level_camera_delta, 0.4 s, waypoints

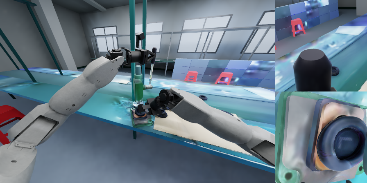R 63 365 389, -38 83 40, -29 -52 80, 34. L 89 33 494, 90 -2 43, 43 11 -90, 26. Base. Camera 506, 0 48 88, 100 0 0

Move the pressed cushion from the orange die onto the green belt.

R499502503501501500501 L494501517494498499515 B499500500
